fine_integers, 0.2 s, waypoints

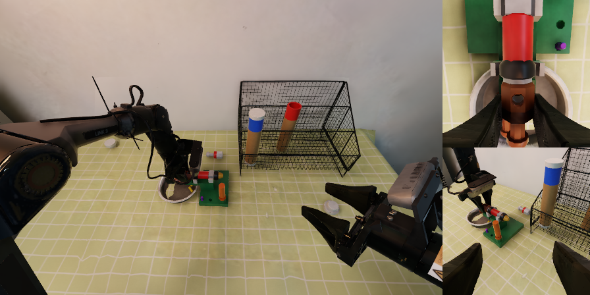R 181 -148 239, 72 59 -36, 62 -78 -4, 69. L 357 149 74, 0 -17 -98, -100 4 -1, 27. Camera 20 22 548, 69 2 -73, 1 -100 -2
18074,-14831,23864,-21868,-7359,-14742,6880,35666,14913,7429,20872,-21737,1885,2673

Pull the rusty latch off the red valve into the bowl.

18080,-14838,23867,-21868,-7358,-14742,6964,35663,16351,7429,20860,-21746,1892,2362
